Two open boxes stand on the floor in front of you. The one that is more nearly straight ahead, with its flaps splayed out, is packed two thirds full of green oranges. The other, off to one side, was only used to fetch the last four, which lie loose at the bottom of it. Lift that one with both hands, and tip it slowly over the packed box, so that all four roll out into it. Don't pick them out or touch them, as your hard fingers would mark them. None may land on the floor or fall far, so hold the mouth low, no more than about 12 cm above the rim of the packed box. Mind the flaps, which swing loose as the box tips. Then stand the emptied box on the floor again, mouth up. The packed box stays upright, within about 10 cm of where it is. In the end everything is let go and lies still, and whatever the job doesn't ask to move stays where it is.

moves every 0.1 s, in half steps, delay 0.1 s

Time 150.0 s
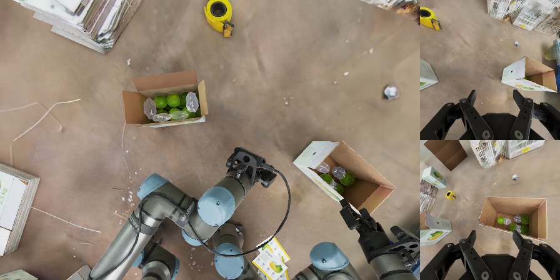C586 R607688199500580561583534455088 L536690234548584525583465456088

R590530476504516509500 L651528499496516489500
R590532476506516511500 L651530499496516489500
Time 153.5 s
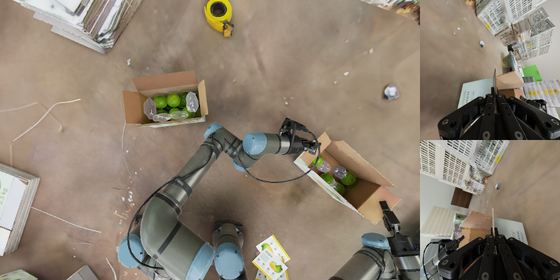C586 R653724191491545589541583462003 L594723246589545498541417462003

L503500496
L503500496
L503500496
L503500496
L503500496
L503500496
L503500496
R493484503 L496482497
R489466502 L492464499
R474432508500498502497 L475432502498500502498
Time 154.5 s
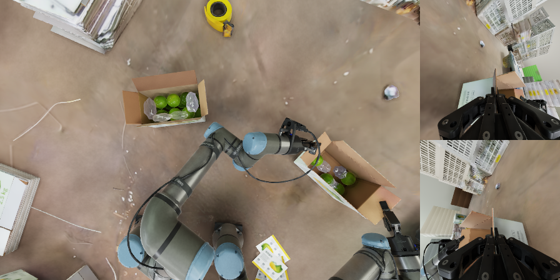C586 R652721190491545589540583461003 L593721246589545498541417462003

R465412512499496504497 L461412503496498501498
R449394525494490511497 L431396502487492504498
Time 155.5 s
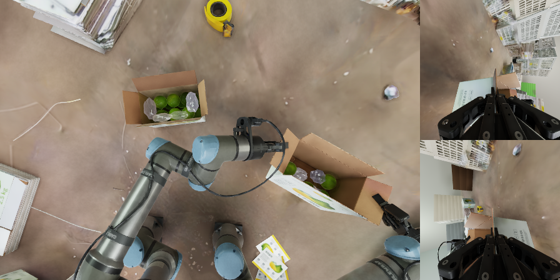C586 R618688207457553573525585454003 L546688247585553505552415505003

R383468560480480523497 L354466498469472501498
R386474556480482521497 L360474499472474499498
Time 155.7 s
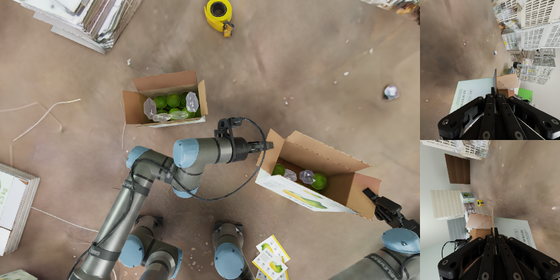C586 R605684214447554565521583448003 L530684247584554508551417521003

R393480554480484519497 L370480499474476499498
R413484541485488514497 L397488497480480500498
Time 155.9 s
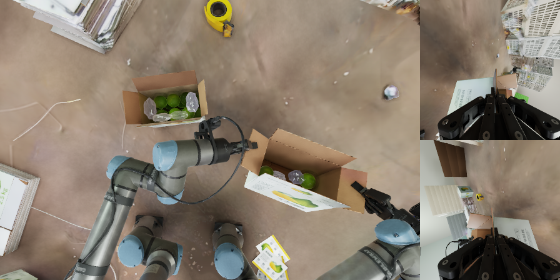C586 R598683217442554561519582446003 L521683247583554510550418529003

R429488534488492510497 L417490499484484499498
R462494518495496505497 L458494498490492500498
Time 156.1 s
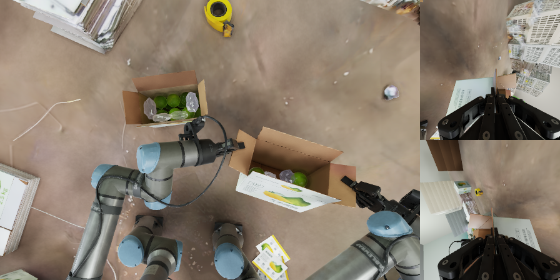C586 R592682221438555557519580443003 L513682246583555511548420536003

R482498509 L482496501
hold
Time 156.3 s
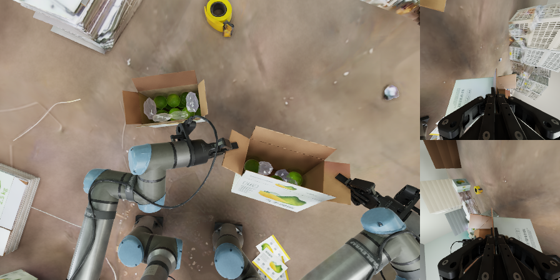C586 R589682222437555556518580442003 L510682246583555511548421538003

hold
hold
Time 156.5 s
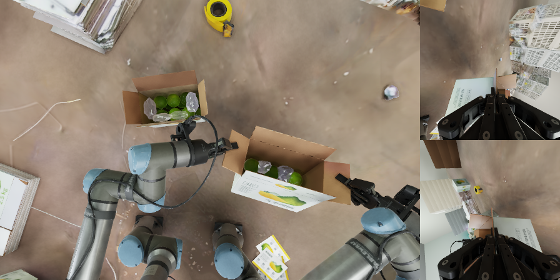C586 R589682222437555556518580442003 L510682246583555511548421538003

R484498509496498501497 L482498499496496499497
R467496516493496505497 L462496499492492499497
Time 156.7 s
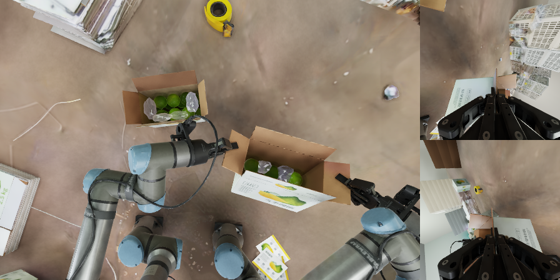C586 R589682222437555555518579442003 L510682246583555511548421539003

R436494529488492508497 L427494499486486497497
R419494534486490510497 L411494498484484497497
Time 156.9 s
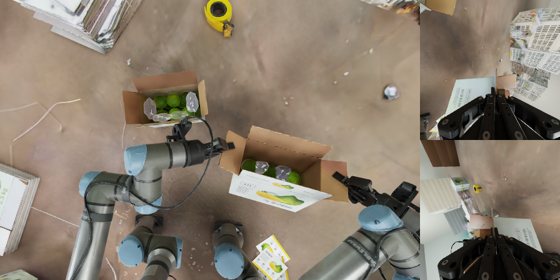C586 R584681224435555552517578440003 L504681246582555512546422543003

R397496542482490511497 L388496500480480496497
R390498545482490511497 L380496499480478496497
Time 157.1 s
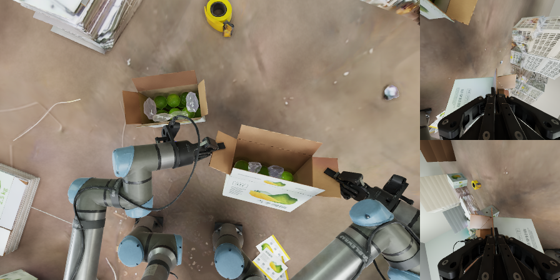C586 R576681228432556547517575436003 L495681246582556514543425550003

R382498546480490511497 L372496499478476496497
R382498546482488509497 L374498497478478496497
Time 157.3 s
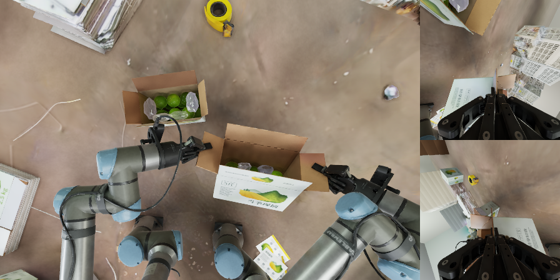C586 R565681232428556542516572432004 L483681246581556516538428558003

R380500543480488509497 L374500497480478496497
R379504541482490509497 L374500497480478496497
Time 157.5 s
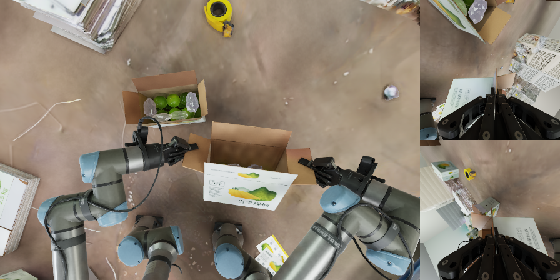C586 R552681237425556534517567428004 L469681246581556518531433567003

R379504541482492507497 L374502497482478497497
R377506539483492505497 L376504498482480497497
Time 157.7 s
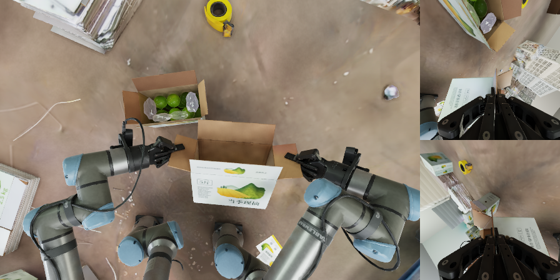C586 R541681240423556529518563425004 L458682245580556520526437573003

R377506537483492505497 L377506496484482497497
R376508532483492505497 L377506496485482495497
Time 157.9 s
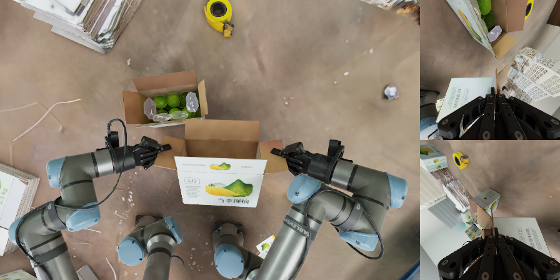C586 R533682243422557525519560422004 L449682245579557522522440576003

R375508530485492505497 L377508496487482496497
R375508528487492504497 L377510496487484496497
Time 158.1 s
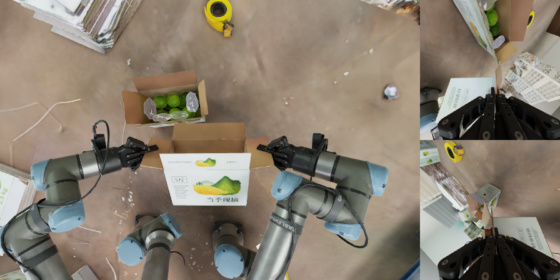C586 R522683246420557520520557420004 L438683245579556524517443580003

R374510524487494504497 L377510496486486497497
R374510522487496502497 L377510496487486496497
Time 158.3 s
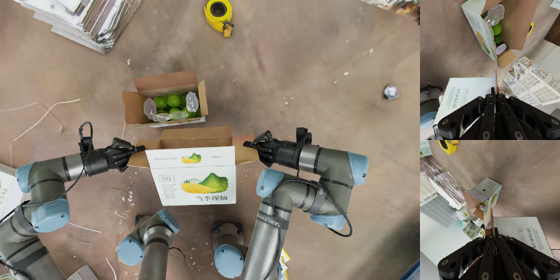C586 R508684249419557516521553418004 L424684244578557525512447584003

R385510516489496502497 L389510494491488496497
R396508514492496501497 L399510494492490497497
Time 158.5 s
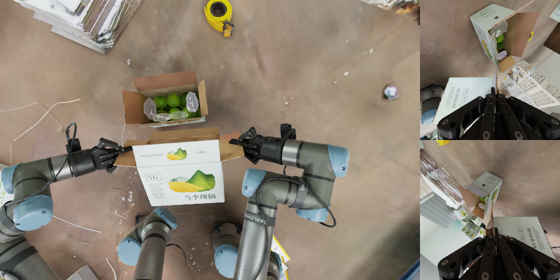C586 R500685250419557514522551417004 L416685244578557526508449586003

R422506506496496501497 L426506495494494499497
R438504505496498501497 L442506497496494499497
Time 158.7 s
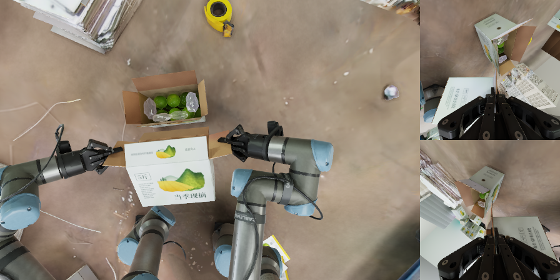C586 R492685251419557512523549416004 L409686243578557527506450587003

R469502501 L472502497
R486500501 L486502499
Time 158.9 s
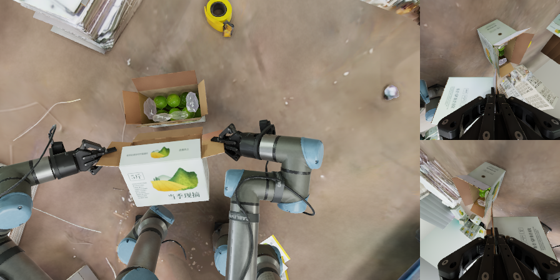C586 R488686251419557511523548415004 L405686243577557528505451587003

L500498500
hold
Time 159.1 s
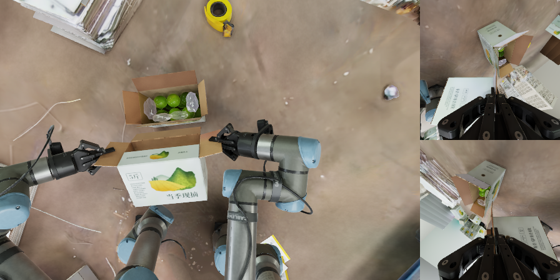C586 R488686251418557511523548415004 L405686243577557528505451587003

hold
hold
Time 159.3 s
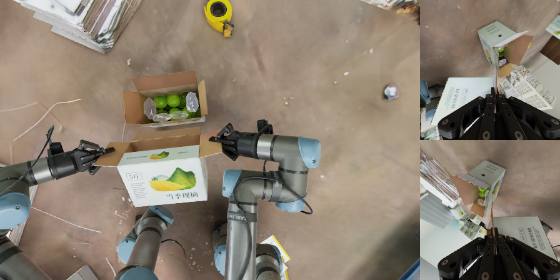C586 R488686251418557511523548415004 L405686243577557528505451587003

hold
R498498502496500499497 L500500502494500499497
R499498504492500499497 L499498504490500498497
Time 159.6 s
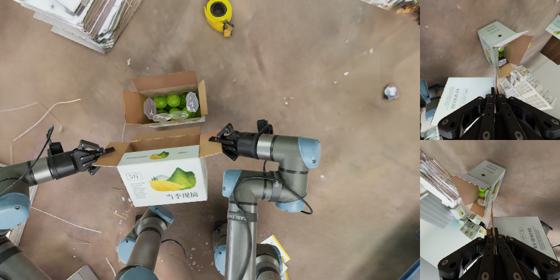C586 R488686251418557511523548415004 L405686243577557528505451587003

R499496508484500499497 L501498506484500497497
R499496508482500499497 L501496506480500496497
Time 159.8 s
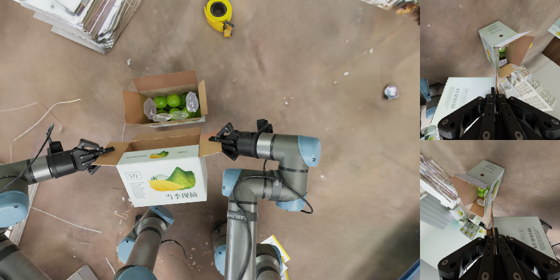C586 R488685252419558507523543413004 L405686244578558524504456590003

R498498512476500498497 L501498508474500497497
R498502512472500497497 L498500510472500497497
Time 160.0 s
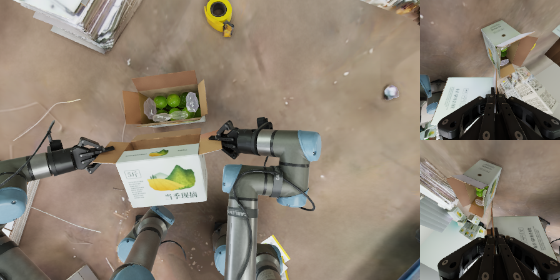C586 R488685252419558504523538411004 L405685244578559521504462592003

R499512516466500496497 L500512512468500496497
R497520514464500496497 L499520514464500496497
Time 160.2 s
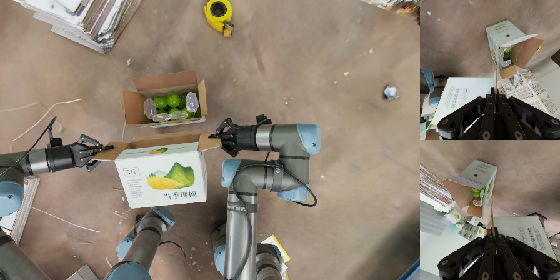C586 R488686254419559498523529407004 L405686245579559515504470595003

R497528526462500495497 L497528526462500497497
R496532536462500495497 L496532536462500497497
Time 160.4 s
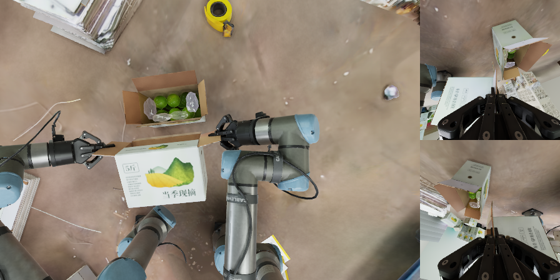C586 R488689256421560490523515404004 L404689248580560506503485599003

R494534554464500497497 L495534550464500496497
R493534560466500496497 L496534558464500496497
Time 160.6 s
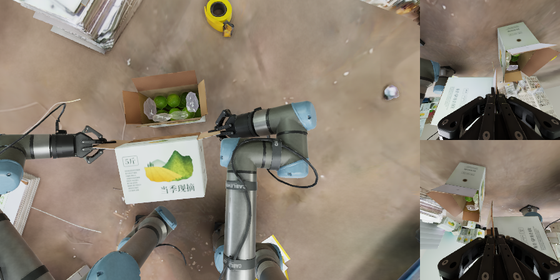C586 R487691259421559484523506403004 L404691251580560501503493600003

R493528560470498497497 L496526558468500496497
R495522552472498497497 L495522552472500497497
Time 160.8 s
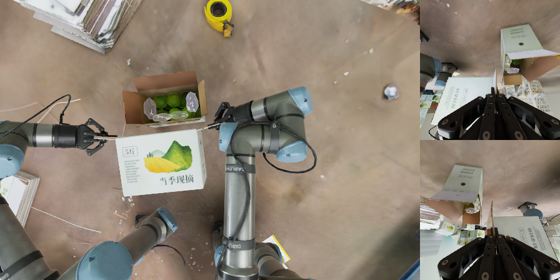C586 R487694265422558479524496403004 L404694257581558495503504600003

R494514542476500498497 L497514540478500498497
R496512534480500498497 L498510532480500498497
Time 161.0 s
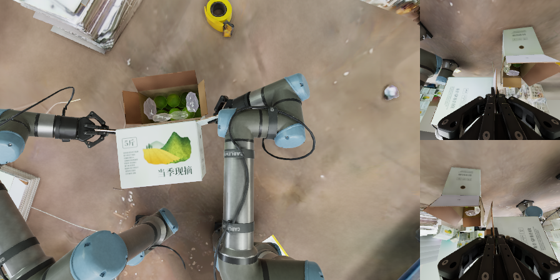C586 R486695269422557474524488404004 L403695261582557491503511599003

R498506524482500497497 L498506524482500499497
R497506518482498499497 L499504518482500497497
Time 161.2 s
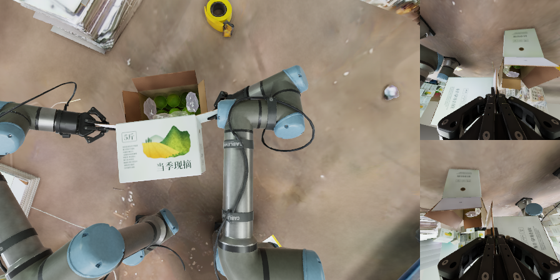C586 R486696272422556471524483404004 L403696263582556488503517599003

R498504512482500497497 L500502512482500497497
R498504510482500499497 L500502510482500497497
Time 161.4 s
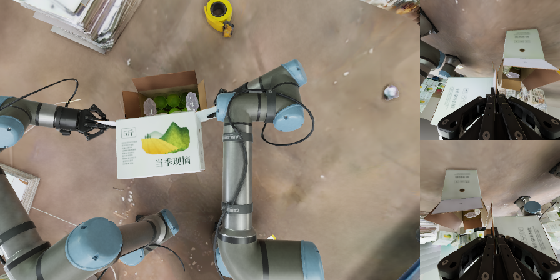C586 R486696273423554467524477406003 L403696264582555485504522597003

R499502508484500497497 L501502508482500499497
R499504508482500499497 L499502508482500499497
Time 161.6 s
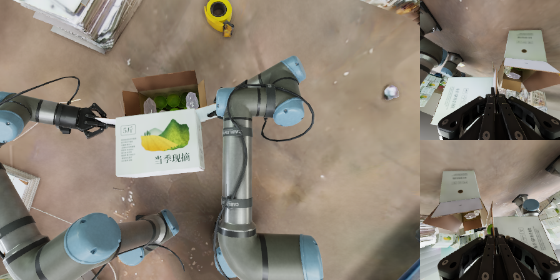C586 R486696274423553465523472407004 L403696265583553482504527596003

R499504508484500497497 L499504506482502499497
R498504510482500499497 L499504508482502497497
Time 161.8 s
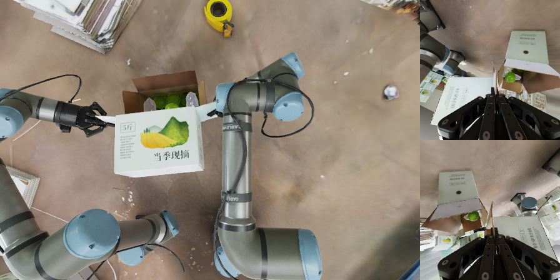C586 R486696274423551461523466409003 L403696266583551478504534594003

R499504508484500497497 L501504508484500497497
R499504508482500499497 L501504508482500499497
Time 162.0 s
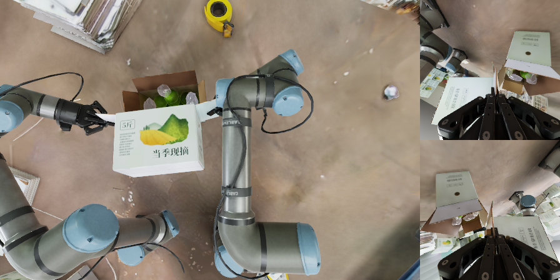C586 R486696275423550459523461411003 L403697267583549475505539592003

R499506508482500497497 L501504506482500499497
R499506508482498499497 L499504508482500499497
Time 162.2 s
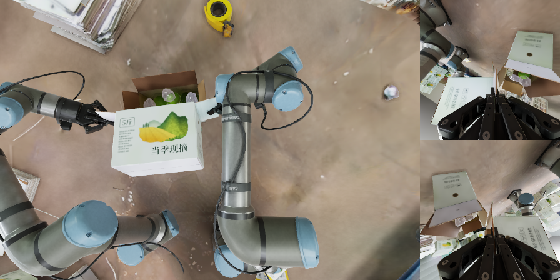C586 R486697276424548457523457413003 L403697267583548473505543590003

R499506508484498499497 L499504506484500499497
R499506506484498499497 L499504508484500499497
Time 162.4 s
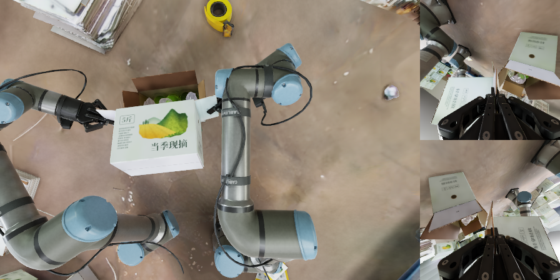C586 R486697276424546454523453415003 L402697268584546471505547588003

R499506506486500497497 L501504506486500497497
R499504506488500498497 L499504506488500498497
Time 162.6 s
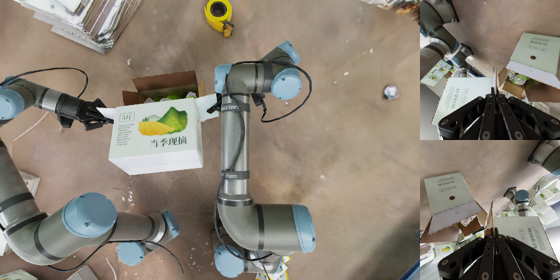C586 R486697277424544452523448417003 L402697268584545468505551586003

R499504504492500499497 L502502502492500499497
hold
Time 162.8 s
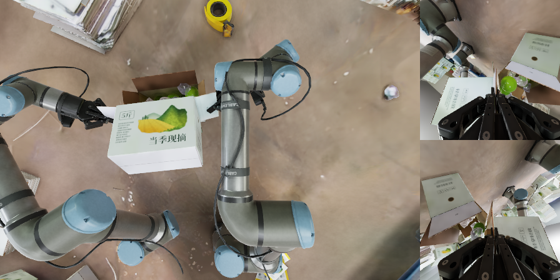C586 R486697277424543451522446419003 L402698269584543467505554584003

hold
hold
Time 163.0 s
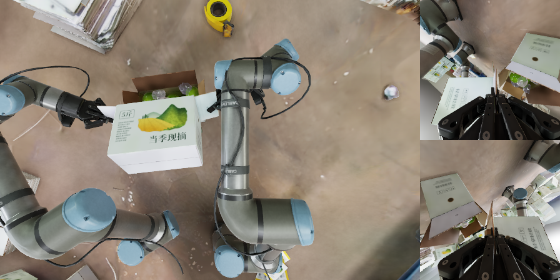C586 R486697277424543451522446419003 L402698269584543467505554584003

hold
R499500496506500501497 L500500498506500501497
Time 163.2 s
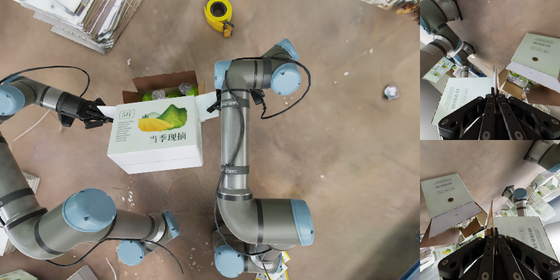C586 R486697277424543451522446419003 L402698269584543467505554584003

R499498494512500500497 L501498496512500502497
R500496490524500502497 L502496490524500502497
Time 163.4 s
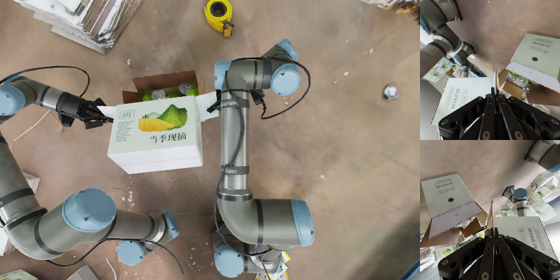C586 R486698277424545453522450417003 L402698268584545469505550586003

R502492488530500503497 L502492488528500503497
R501492482536498504497 L503492484536500503498
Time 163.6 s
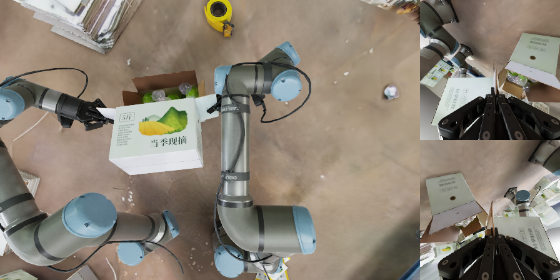C586 R486697276424547456523456413003 L402697267583548472505544590003

R501490482540500503497 L503492484540500503498
R502492476542500504497 L504494476544500504498
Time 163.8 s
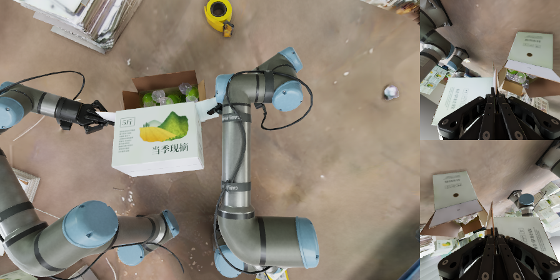C586 R486696274423553464523470407003 L403697265583553480505530595003

R503492470542500504497 L505492472544500504498
R511484451542500506497 L513484453542500504498
